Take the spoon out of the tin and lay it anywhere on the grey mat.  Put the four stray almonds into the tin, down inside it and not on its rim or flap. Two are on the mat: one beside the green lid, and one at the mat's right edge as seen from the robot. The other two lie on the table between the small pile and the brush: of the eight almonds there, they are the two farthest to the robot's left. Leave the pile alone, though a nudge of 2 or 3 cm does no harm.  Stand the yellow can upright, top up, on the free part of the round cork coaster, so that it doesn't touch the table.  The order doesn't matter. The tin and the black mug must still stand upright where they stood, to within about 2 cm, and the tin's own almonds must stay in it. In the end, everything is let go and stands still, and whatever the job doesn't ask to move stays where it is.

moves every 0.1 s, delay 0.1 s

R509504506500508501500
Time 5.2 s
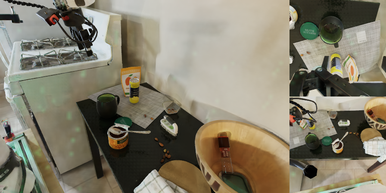C533 R443553409513598514437497578088e387461293

R517508511500515502500
R526511517500522503500
R532512524500525503500
R534512528500526503500
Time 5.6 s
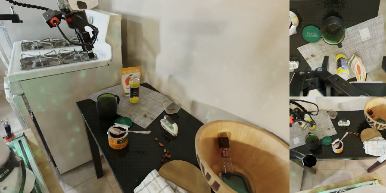C533 R447556410512598512452495587088e389460298

R534512530500527503500
R533512531500527503500
R533512531501527503500
R533512531501527503500
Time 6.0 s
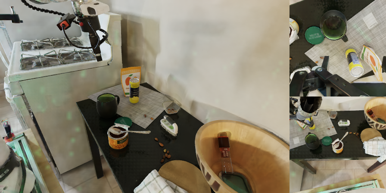C533 R457560416512599508477495597088e397459308

R533512530501527503500
R533512530501527504500
R533512530501527504500
R533512530501528504500
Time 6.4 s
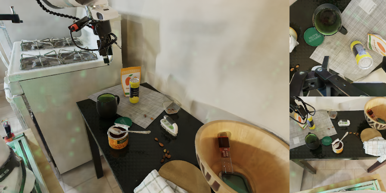C533 R466564422512599506505494600088e407459318

R533512529500528504500
R531512528500528504500
R530513526500527505500
R528515524499527505500
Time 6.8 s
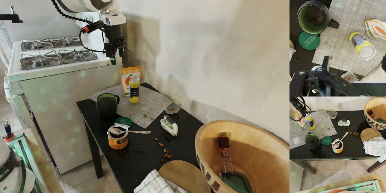C533 R475569428510599505532492594088e418461325

R528516522499527505500
R527518520498528505500
R526519519498528505500
R525521517498528504500
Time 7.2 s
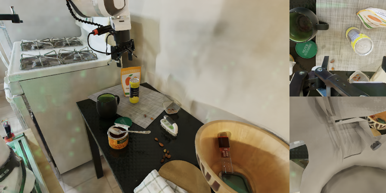C533 R482574433507600503557494582088e428465331

R523523517498528504500
R520524515498526504500
R516522514498523504500
R514519511498520503500
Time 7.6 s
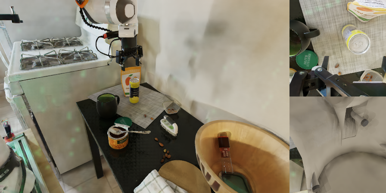C533 R487582437503600502576496565088e435469337

R510511508498513502500
R508508507498511501500
R507506506498510500500
R507505505498509500500
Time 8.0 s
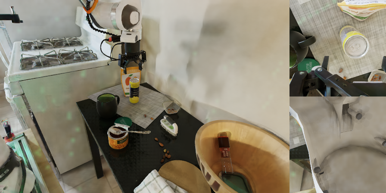C533 R489587439501600502584498554088e439472340

R507506504498509500500
R507507504498509501500
R508507504499509501500
R507506504499508501500
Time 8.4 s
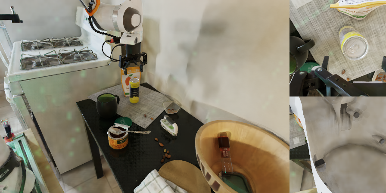C533 R490589439500600501588499548088e440474341

R506503504499505500500
R504501505499503500500
R503499505
R503498504
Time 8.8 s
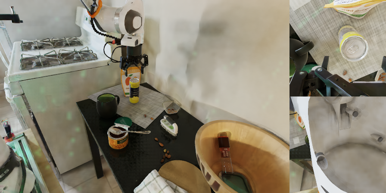C533 R490590440500600501589500545088e441475342

R504498503
R504498502
R503498502
hold
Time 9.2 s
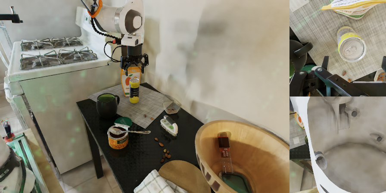C533 R491590440500600501590499544088e441475343

hold
hold
hold
hold
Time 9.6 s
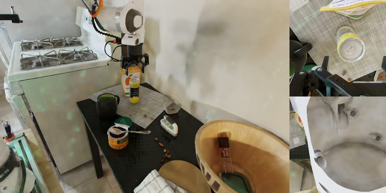C533 R491590441500600500590500544088e442476343

hold
R498510501
R496519504
R497527504
R498530505
R501528506
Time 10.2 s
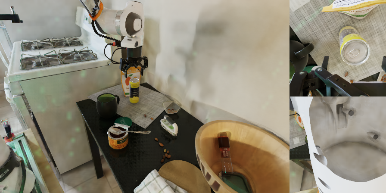C533 R490596440499600497590502544088e443477345

R502520506503500499500
R503516506503500499500
R502512506503500498500
R502511506503500498500
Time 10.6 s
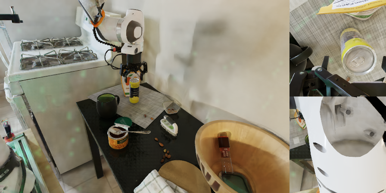C533 R490601440499600497590503544088e445480347

R502511506503500498500
R502511506503500499500
R502511505504500499500
R502510505504500499500
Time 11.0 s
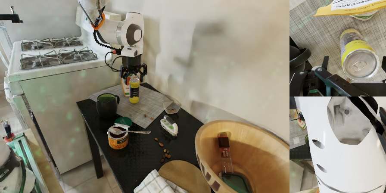C533 R490604440499600497590502543088e445481348

R502507505503500498500
R501504505503500498500
R501502505503500498460
R501501505503500499460
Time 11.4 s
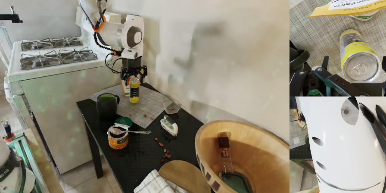C533 R490606440499600497590502543085e446482349

R502501504503500499460
R502501504503500499460
R501501503503500499460
R500501502502500499460
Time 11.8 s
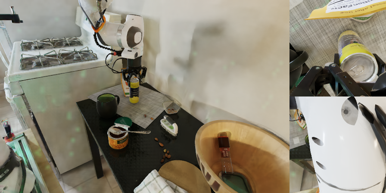C533 R491606441500600498590501543058e446482349

R499501501502500500460
R499501500501500500460
R499501499
R499501499
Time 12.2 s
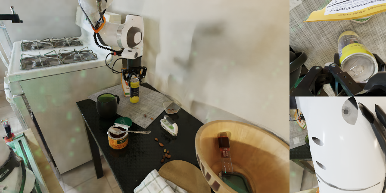C533 R491606442500600499590500543058e446481348

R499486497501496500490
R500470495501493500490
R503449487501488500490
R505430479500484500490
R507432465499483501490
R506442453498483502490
